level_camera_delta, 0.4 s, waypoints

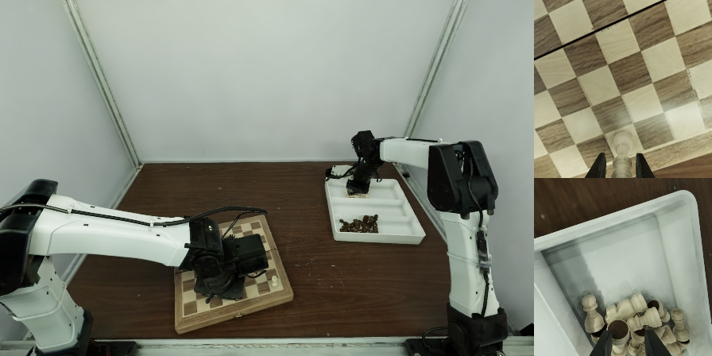R 300 607 681, -8 94 34, 36 -29 89, 27. L -102 587 306, 0 96 27, 99 3 -11, 23. Camera 656, 0 63 78, 100 1 0

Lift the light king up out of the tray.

R500509501498500500499 L501476500500500500500
